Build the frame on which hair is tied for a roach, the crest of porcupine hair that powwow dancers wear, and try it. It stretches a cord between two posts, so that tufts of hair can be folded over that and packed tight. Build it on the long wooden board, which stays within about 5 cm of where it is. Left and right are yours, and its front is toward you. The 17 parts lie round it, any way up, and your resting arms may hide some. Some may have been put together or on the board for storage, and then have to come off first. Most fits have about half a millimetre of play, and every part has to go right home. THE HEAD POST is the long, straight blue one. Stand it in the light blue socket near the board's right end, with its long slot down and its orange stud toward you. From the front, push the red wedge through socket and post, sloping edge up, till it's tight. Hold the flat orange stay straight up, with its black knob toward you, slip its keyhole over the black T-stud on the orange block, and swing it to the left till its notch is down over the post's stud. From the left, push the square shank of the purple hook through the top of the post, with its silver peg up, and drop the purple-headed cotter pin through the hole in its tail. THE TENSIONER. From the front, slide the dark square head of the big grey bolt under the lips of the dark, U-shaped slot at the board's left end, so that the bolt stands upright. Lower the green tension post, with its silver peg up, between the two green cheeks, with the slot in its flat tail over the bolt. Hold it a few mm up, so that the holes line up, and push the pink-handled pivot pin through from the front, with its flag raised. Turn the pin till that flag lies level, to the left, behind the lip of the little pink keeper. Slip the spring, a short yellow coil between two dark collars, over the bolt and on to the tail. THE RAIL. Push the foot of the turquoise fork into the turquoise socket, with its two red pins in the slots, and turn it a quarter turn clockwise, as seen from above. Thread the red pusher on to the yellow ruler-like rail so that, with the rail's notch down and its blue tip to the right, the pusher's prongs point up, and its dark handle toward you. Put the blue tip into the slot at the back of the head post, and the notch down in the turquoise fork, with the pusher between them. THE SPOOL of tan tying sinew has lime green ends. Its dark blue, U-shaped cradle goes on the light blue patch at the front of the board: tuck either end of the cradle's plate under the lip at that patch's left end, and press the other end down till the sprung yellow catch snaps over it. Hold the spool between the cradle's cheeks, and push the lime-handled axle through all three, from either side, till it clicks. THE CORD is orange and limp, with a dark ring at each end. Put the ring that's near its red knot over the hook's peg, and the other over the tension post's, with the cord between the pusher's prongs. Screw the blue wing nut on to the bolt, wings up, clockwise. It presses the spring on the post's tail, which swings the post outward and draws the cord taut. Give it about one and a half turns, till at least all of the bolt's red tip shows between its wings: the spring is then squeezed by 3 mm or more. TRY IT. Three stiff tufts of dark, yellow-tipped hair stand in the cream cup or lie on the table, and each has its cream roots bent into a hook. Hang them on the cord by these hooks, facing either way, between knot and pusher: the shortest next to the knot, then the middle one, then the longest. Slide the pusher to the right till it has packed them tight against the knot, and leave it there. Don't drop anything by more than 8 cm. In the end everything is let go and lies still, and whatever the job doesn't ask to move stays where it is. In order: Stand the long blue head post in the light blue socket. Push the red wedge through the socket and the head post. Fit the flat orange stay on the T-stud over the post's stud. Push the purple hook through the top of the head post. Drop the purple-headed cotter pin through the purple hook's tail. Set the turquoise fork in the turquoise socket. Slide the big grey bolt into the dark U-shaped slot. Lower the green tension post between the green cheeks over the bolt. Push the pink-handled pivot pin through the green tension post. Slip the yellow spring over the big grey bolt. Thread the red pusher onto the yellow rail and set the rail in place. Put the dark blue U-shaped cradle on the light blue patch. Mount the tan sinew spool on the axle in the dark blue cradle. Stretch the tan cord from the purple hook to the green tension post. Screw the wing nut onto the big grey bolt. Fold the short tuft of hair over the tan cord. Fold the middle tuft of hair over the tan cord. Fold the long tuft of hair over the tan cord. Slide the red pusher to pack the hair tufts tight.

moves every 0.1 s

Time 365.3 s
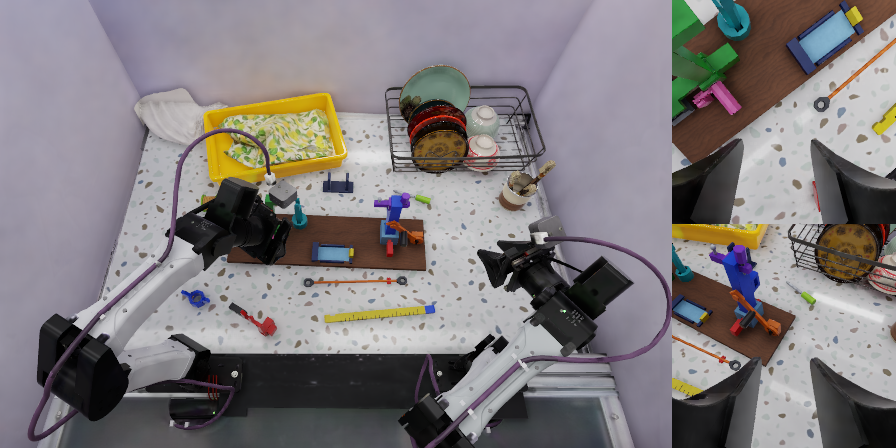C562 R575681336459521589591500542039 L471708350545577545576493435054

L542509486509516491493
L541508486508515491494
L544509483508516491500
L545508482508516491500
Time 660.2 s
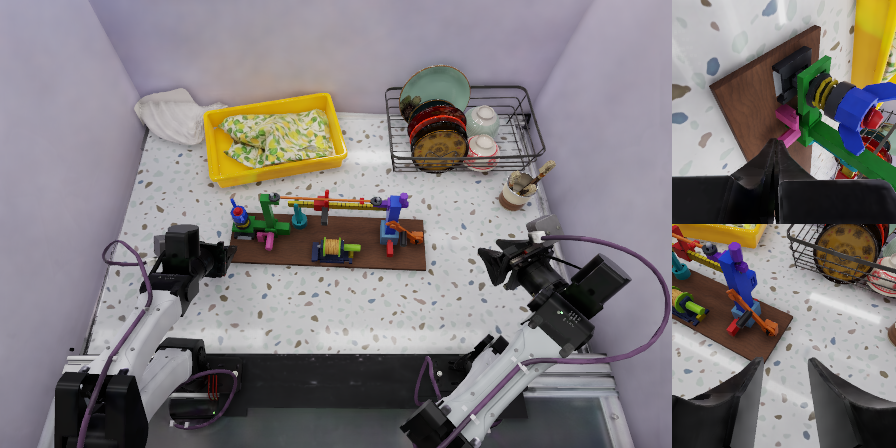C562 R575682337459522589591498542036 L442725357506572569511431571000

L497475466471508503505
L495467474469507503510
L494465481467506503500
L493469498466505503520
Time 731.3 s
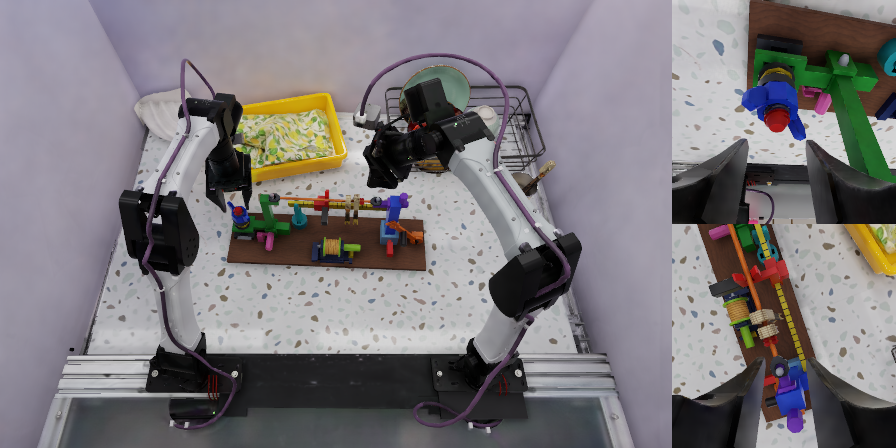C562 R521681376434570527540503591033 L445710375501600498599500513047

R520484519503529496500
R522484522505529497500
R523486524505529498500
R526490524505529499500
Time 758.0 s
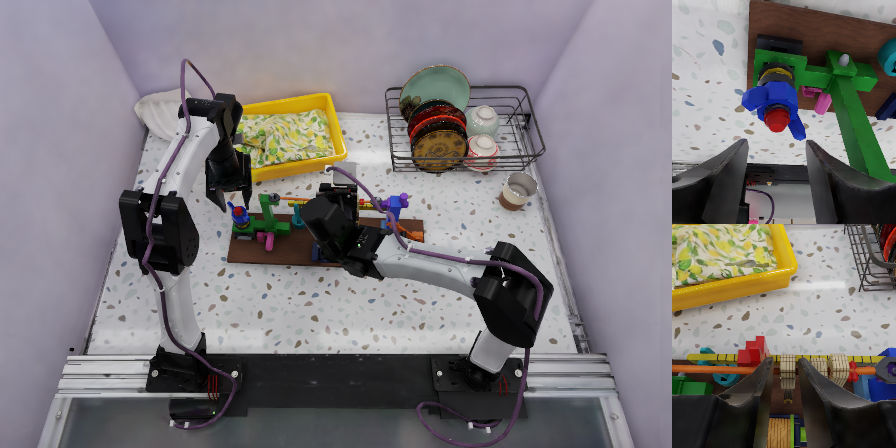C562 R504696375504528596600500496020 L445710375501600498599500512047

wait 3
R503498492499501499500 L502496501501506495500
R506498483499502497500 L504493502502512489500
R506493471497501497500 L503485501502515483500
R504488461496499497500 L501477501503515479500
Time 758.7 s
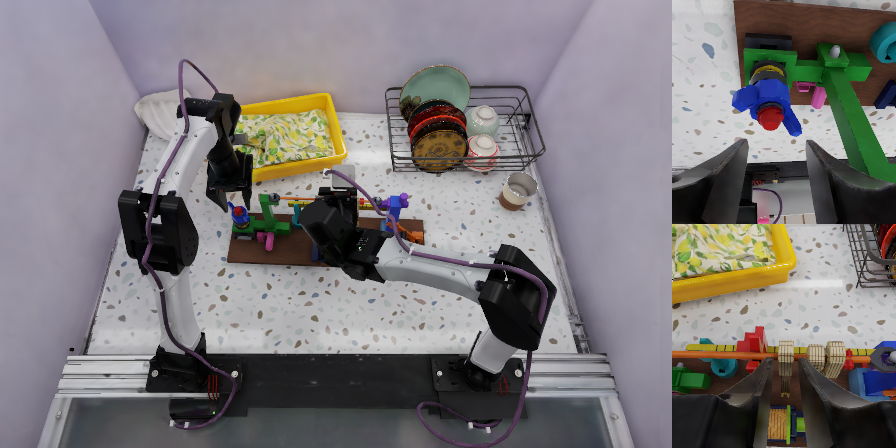C562 R504696371503530595600497498020 L446709375508600497600492504047

R511483463493494498500 L497469505504508476495
R519479470490491499500 L497463507505503474495
R531477478488488499500 L502465511505498474486
R537482478485485498500 L506471514504495474490
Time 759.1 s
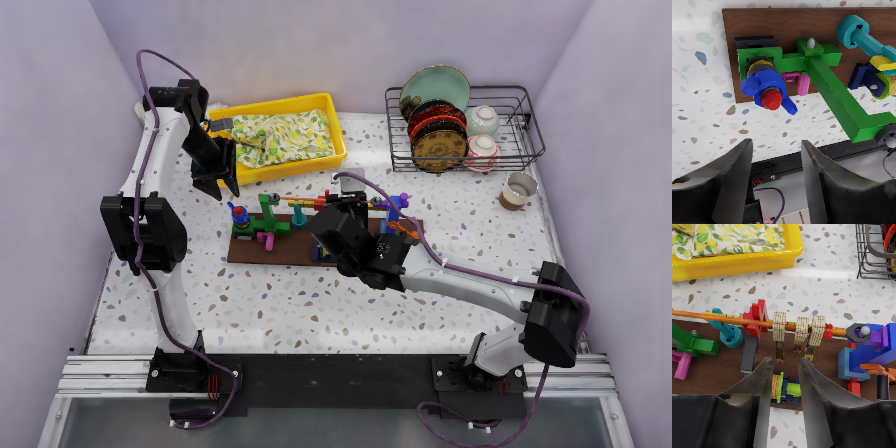C562 R508687362493536593600499508020 L443699378528596503596471503036

R534493483486487496500 L510480513502496479493
R534500482486485493500 L514487518502495480490
R533505480487483491500 L518491523502495480490
R533507481487483491500 L518491525503494480493
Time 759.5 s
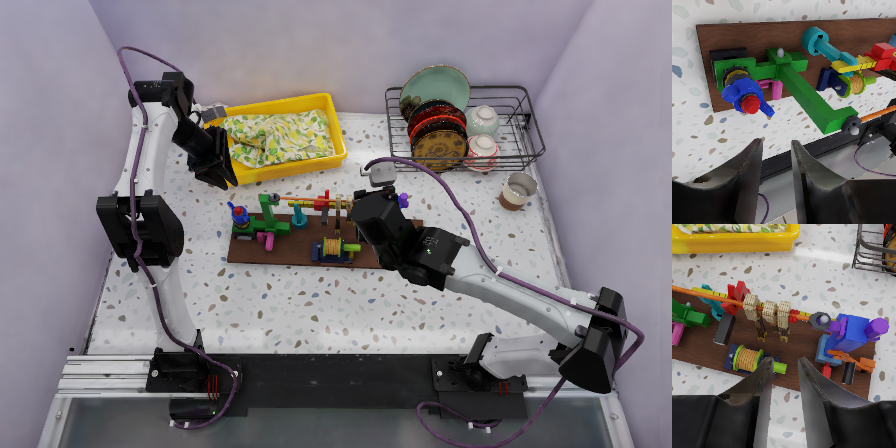C562 R519683357483546587598499520020 L445696383543590507590457506024

R537502480489481492500 L522490530505494479490
R537499480491479493500 L525490534506494478491
R533503481492480493500 L526490534507495479493
R532503481495479494500 L533492536508498478493
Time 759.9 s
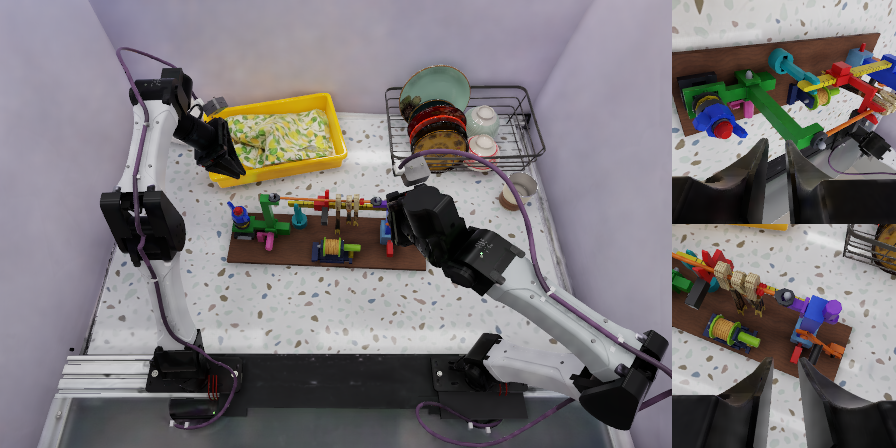C562 R532680353472551582594497534020 L451695389556582512582443509013

R530503482497477495500 L539493535508500477493
R524505486497480495500 L537493530507502479500
R523501489500480498500 L543495525506505479494
R519499492503480501500 L549495520506508478495
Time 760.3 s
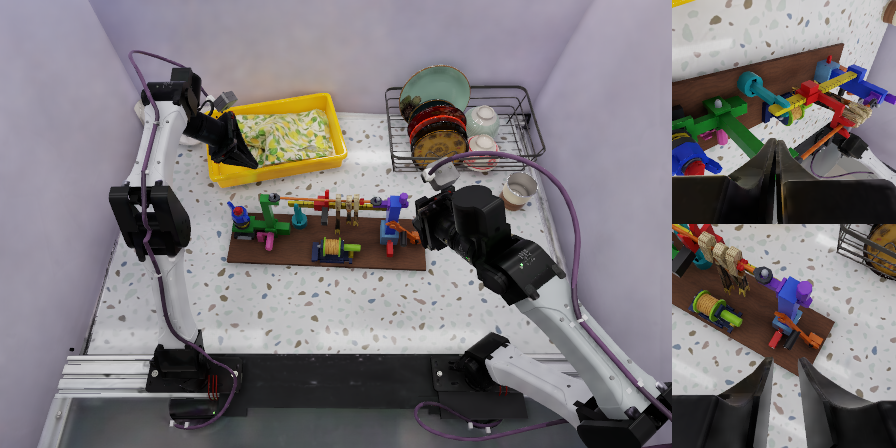C562 R544679350463551578589495546020 L459696396568572514572431507001

R514502494503483502500 L543495516505508481500
R516499495505486504500 L545498508503511481500
R514495495507486506500 L545501500501513481500
R511496497506487507500 L539500498501512483500
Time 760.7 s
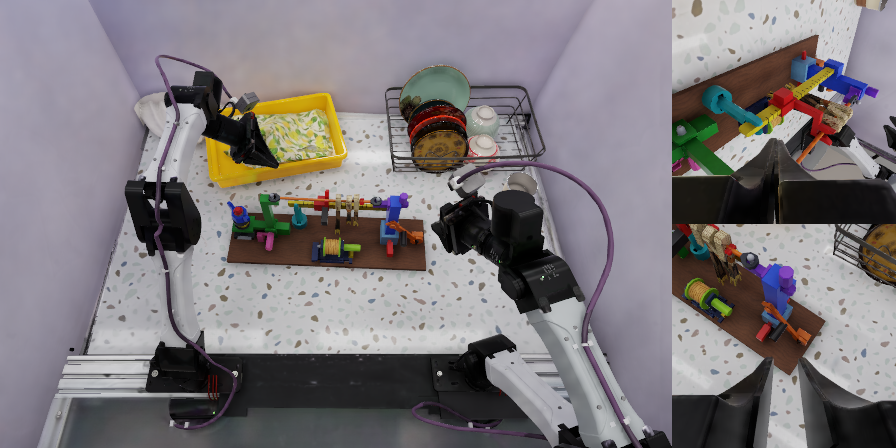C562 R554680349457547577586495551020 L471697397577563507563422501000

R515495496507490508500 L540501490500514484500
R513495493508489509500 L540503483499516485500
R510496493507490508500 L534503483498514486500
R514498487507492509500 L533506477496515487500
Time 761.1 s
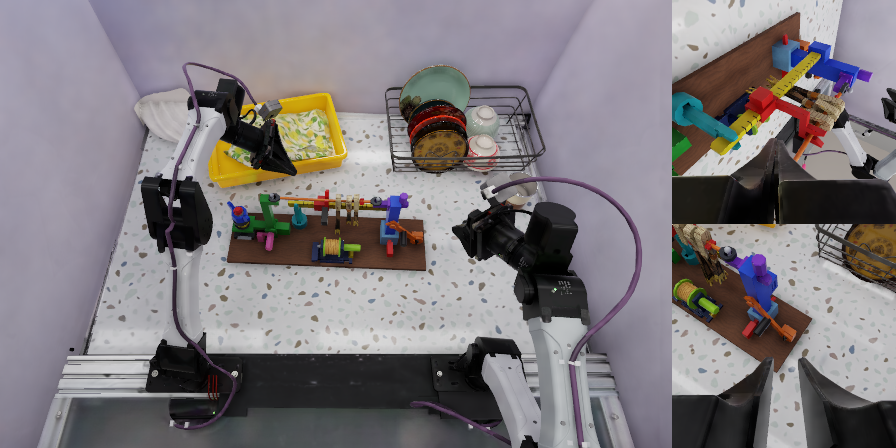C562 R562680347454539580586498550020 L481699392583556496556417496000

R512499482507492509500 L531507475495515488500
R507501483505492508500 L523505479496512489500
R505504480504493507500 L520510485497508491500
R499503479504492507500 L516511491499504493500
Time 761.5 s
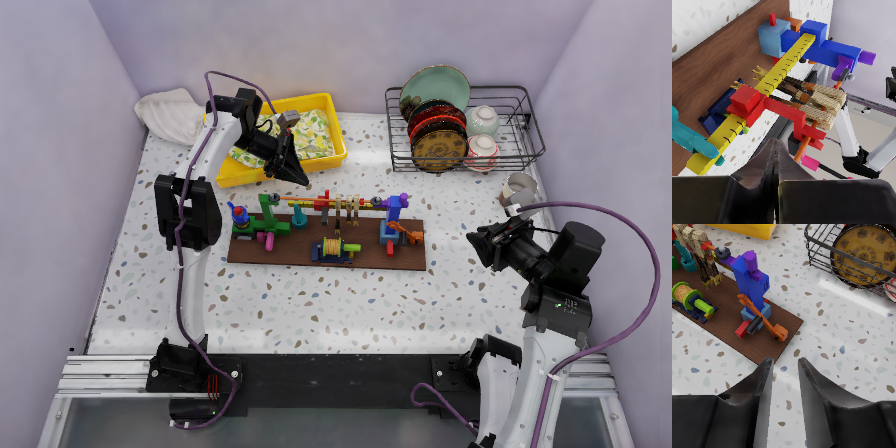C562 R569680343454530583587496549020 L488703387584552485551414493000

R502506479503494508500 L515513493499503494500
R499505484501495507500 L511505497502502494500
R496502488501495506500 L511497498503501494500
R495501490501496506500 L509496495501501494500
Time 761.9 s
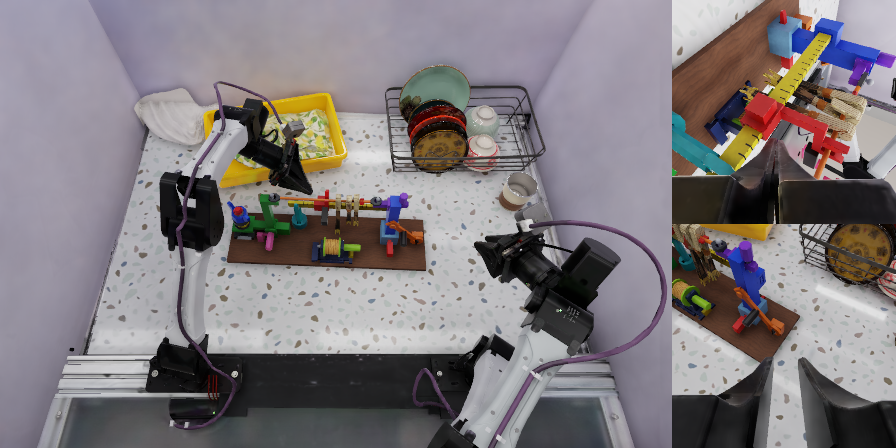C562 R572681339455527585588496548020 L489709385584552483551414494000

R500501492501500505500 L508494493500500494500
R503501493501502505500 L508490493500500494500
R501501494501501506500 L509487494501500494500
R501501495501501506500 L509484494502501494500
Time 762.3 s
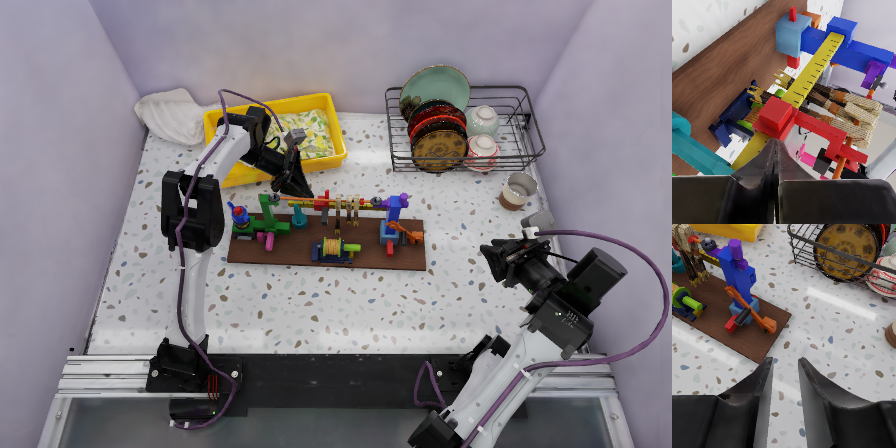C562 R575681338460525588590495542020 L490713384584552482552415496000

R501501495501501506500 L509484493502501494500
R499500495500500506500 L508484493501501494500
R497499496500498506500 L506484495501500494500
R494499497500497506500 L506484496501500494500
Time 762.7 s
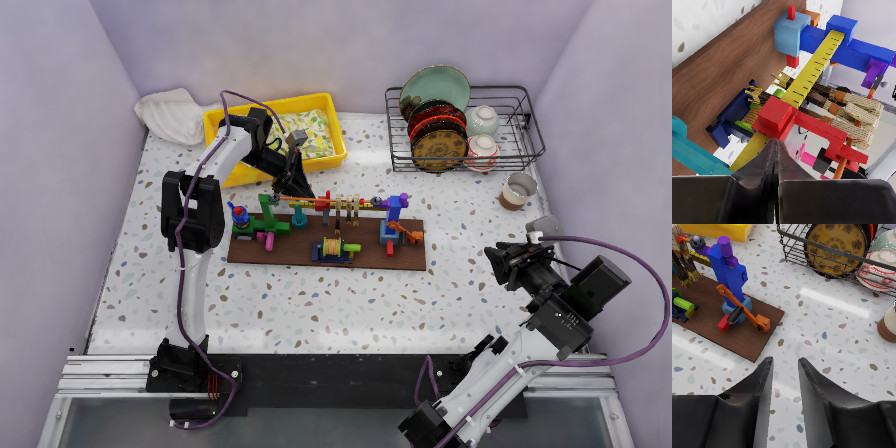C562 R577682337463524590592494539020 L491713383584551481551414496000

R493498498500496506500 L506484496501500494500
R493497499499497506500 L505484497501501495500
R494498499499497506500 L505484496501501495500
R494498499499497506500 L505485497501501495500
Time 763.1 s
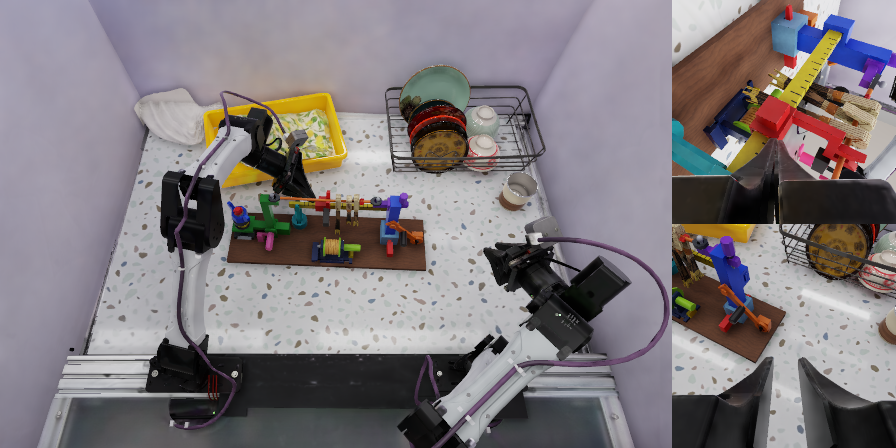C562 R576682337463523590592494540020 L491712383584550482551414496000

R496498499499498506500 L504486498502501496500
R496498500499498505500 L502490498501500497500
R498497500 L500495499
R499497500
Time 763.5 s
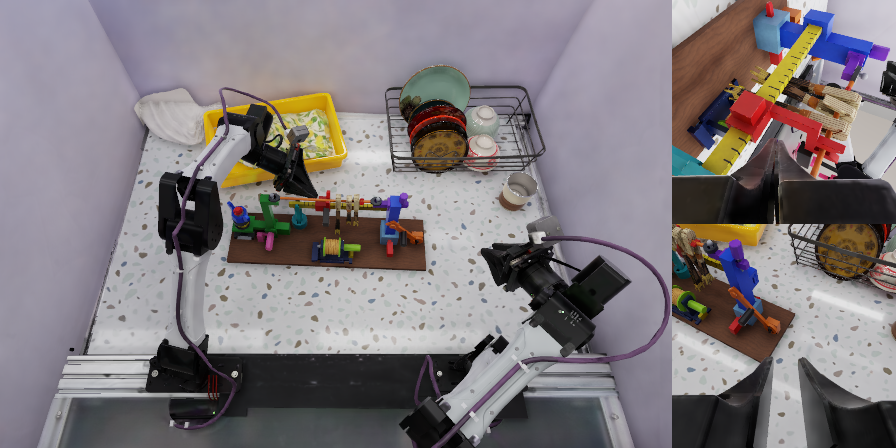C562 R575682337459522588591500542020 L492707382586547482547412494000

R499497500 L499504501
R500497500 L499505501
R501498500 L499505501
L499505501
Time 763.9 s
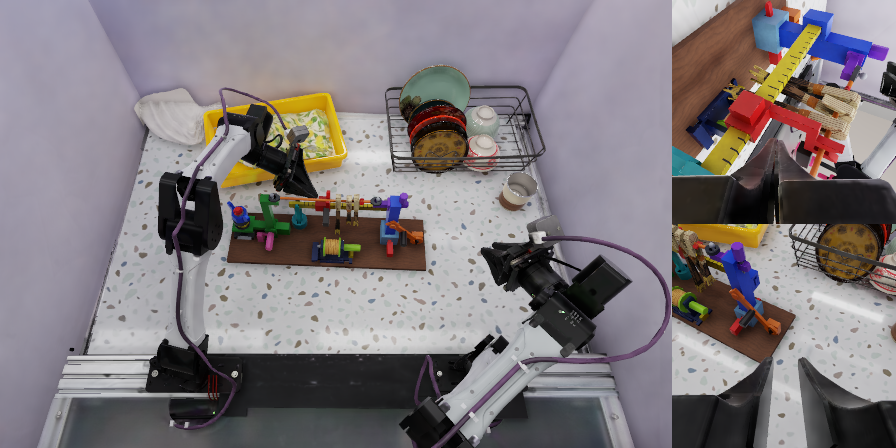C562 R575681337459522588591499542020 L492708382586547482547412495000

L499505501
L499504501
L500504501
L500504501
L504507502501500500500
L508510504503499499500
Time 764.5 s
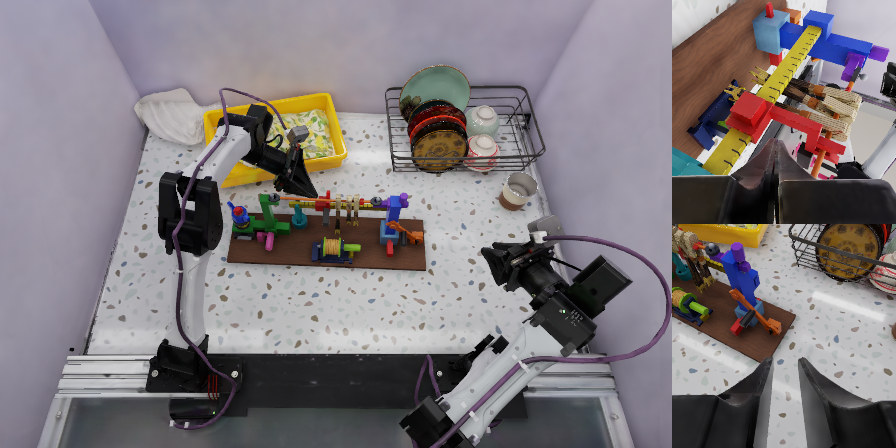C562 R575682337459522589591500542020 L492708382586547482547412494000

L510513502
L512511500
L513502499502500500500
L512501500503500501500
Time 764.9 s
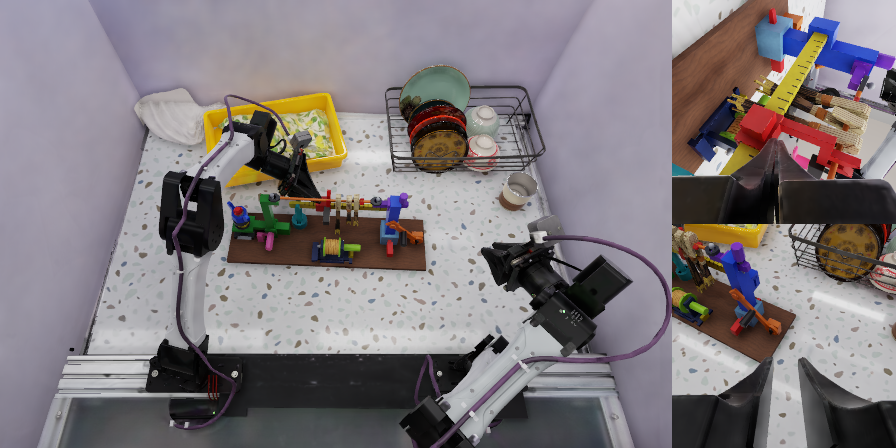C562 R575682337459522589591500542020 L495711382588545482545411497000

L512501499503500502500
L511501500503500503500
L510501500503500503500
L511501501503500503500
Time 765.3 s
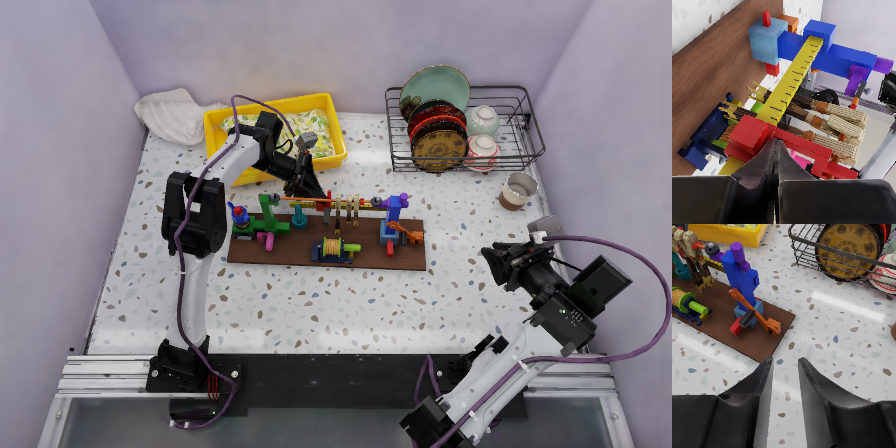C562 R575682337459522589591500542020 L498711381588544482544410497000

L510501501503500503500
L510501501503500503500
L510501501503500503500
L510501502503499503500
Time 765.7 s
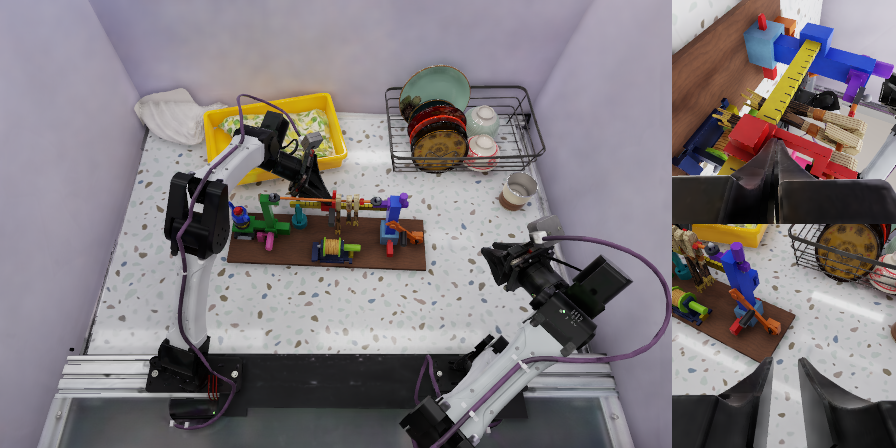C562 R575682337459522589591500542020 L501711381588544482544410496000

L510501502503499503500
L510501502503499503500
L510501501503500503500
L511501500503500503500
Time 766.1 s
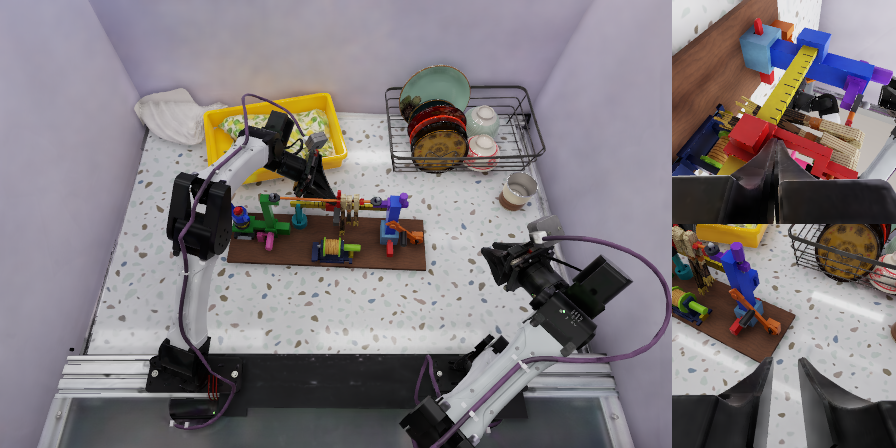C562 R575682337459522589591500542020 L504711381588544482544410496000

L508502500503500503500
L505502501503500503500
L502502502503500503500
L502502502503500503500
L502501501503500503500
L502501501503500503500
L502501501503499503500
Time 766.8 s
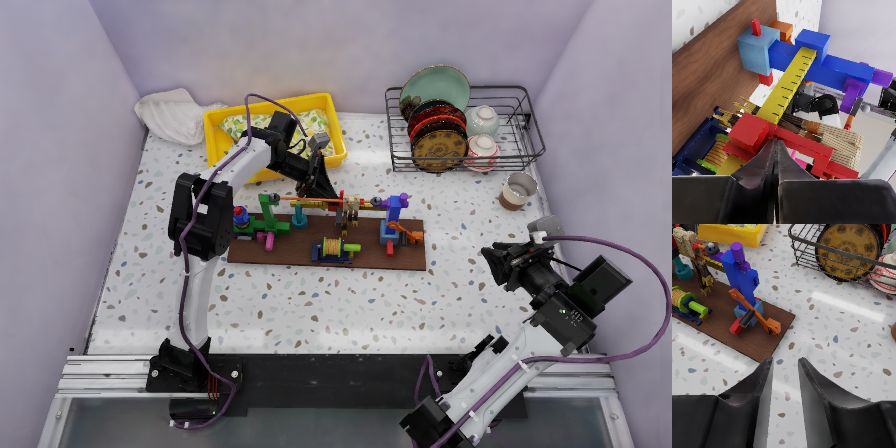C562 R575682337459522589591500542020 L505711380588544481545411496000

L502501502503500503500
L502501502503500502500
L502501501
L502501501
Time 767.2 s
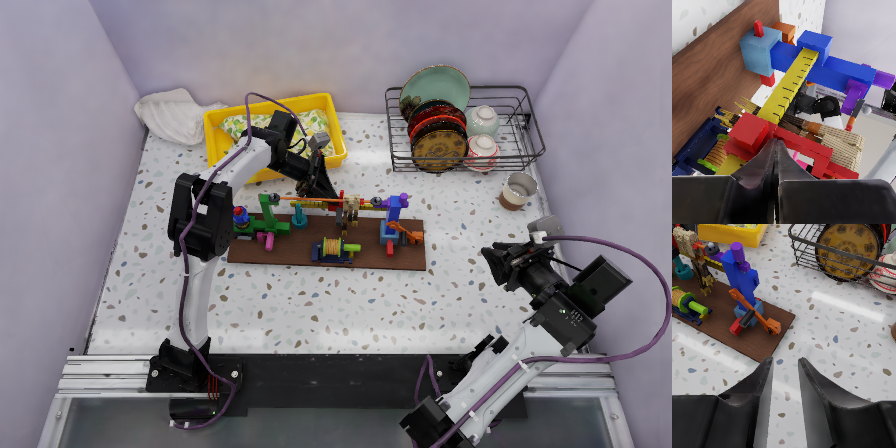C562 R575682337459522589591500542020 L505712380587546482546411496000

L501501501
L501501501
L501501501
L501501501
L495498498499501501500
L488495496497501501500
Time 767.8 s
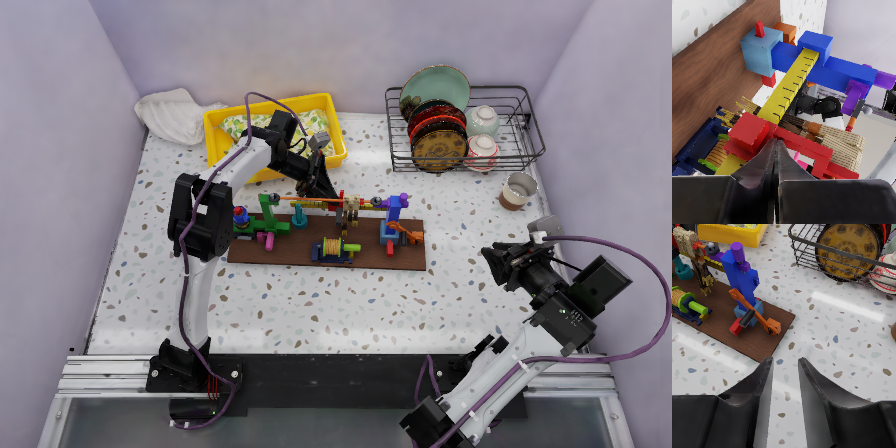C562 R575682337459522589591500542020 L505711380586547482547412495000

L482487497495501502500
L476480498492501501500
L471470509494499500500
L468468517496499498500
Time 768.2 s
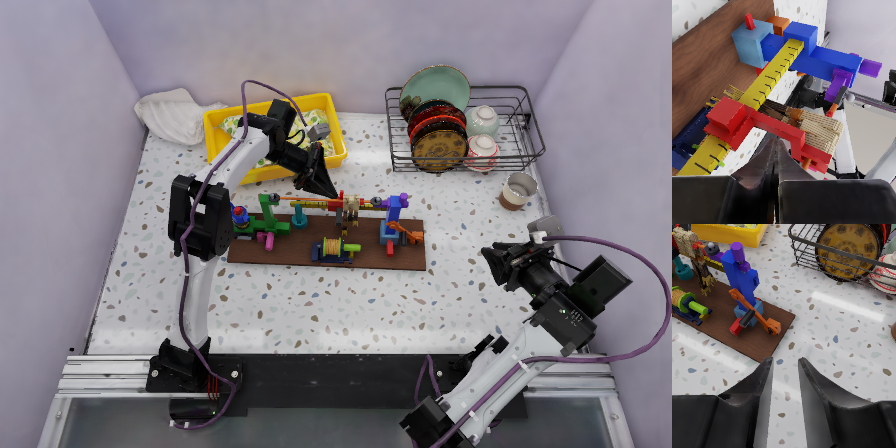C562 R575682337459522589591500542020 L503704381585550482549413489000

L460474522501495499500
L455479521505493499500
L452480514509490500500
L451472511514489500500
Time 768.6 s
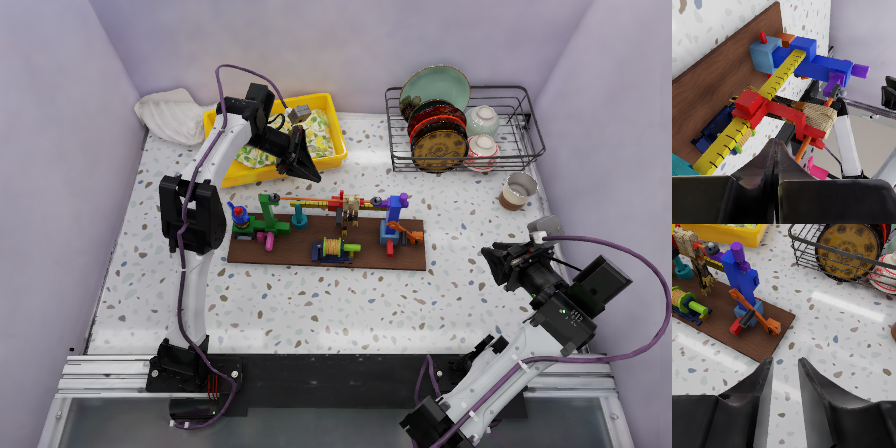C562 R575682337459522589591500542020 L493700389585553492551415486000

L449460501519489500514
L449451497524488499506
L451457488524489500507
L453467484522490500500
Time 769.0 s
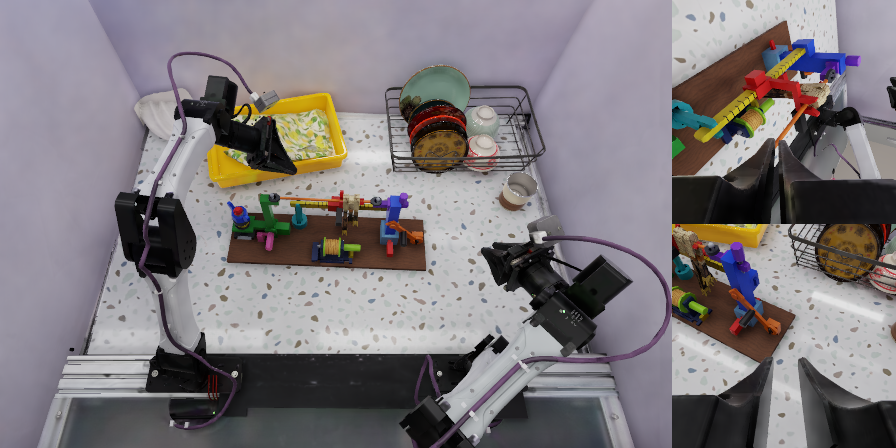C562 R575682337459522589591500542020 L479688386583554513556421473005

L462478486517493500500
L464487484515494500509
L463492480514494500508
L463495476512494500506
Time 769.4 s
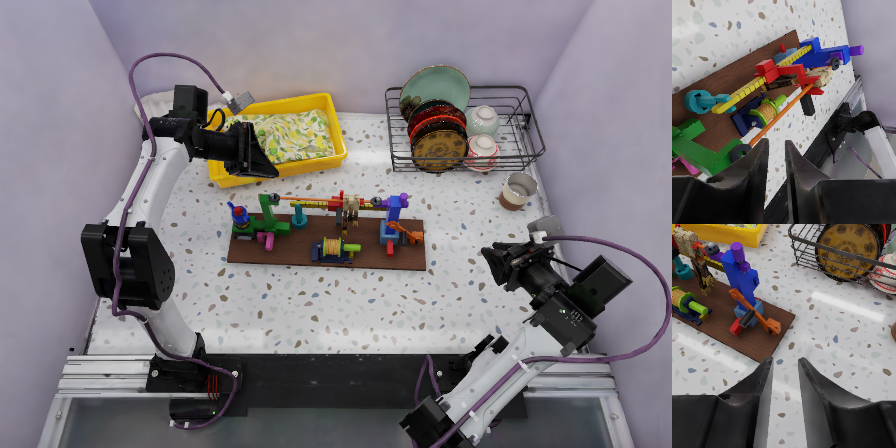C562 R575682337459522589591500542020 L470684380580553526560428465014

L461492473514494501507
L463491472516495501507
L464496469515496502505
L465501467514496502507
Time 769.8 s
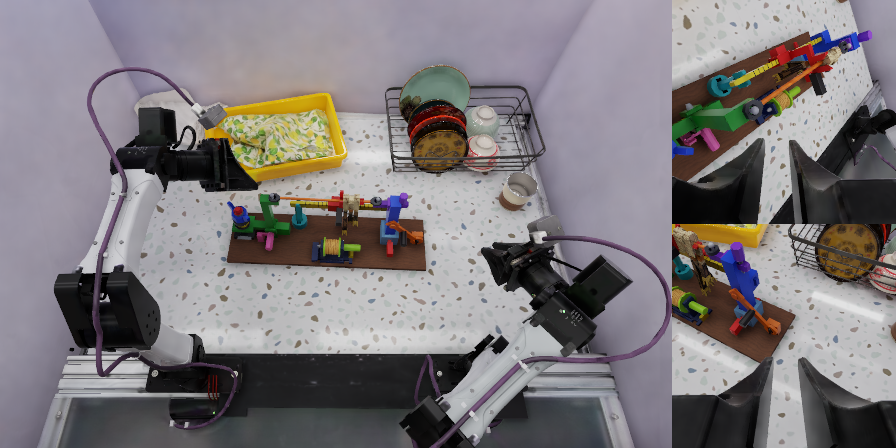C562 R575682337459522589591500542020 L460681371576551540564436458021

L466504467514496502507
L468507467513497502505
L470508465514497503506
L472508464515498503506
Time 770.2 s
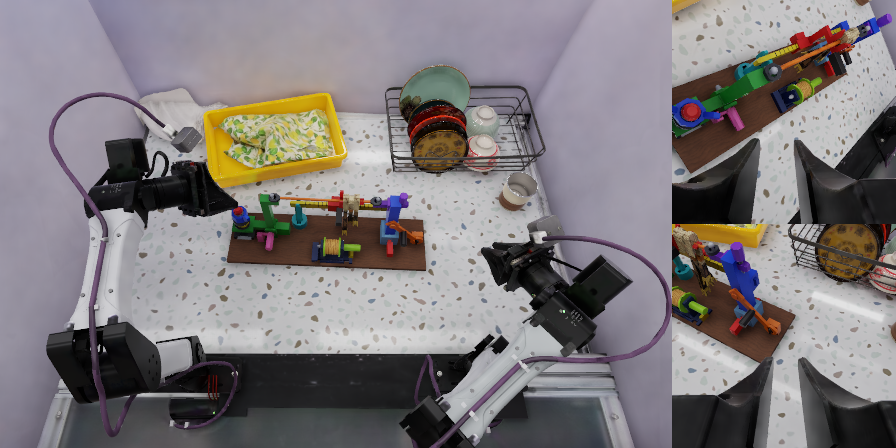C562 R575682337459522589591500542020 L449682361570549552572448453030

L478509466512499501505
L480509465514500501506
L482511462514500501505
L488512468510501499500
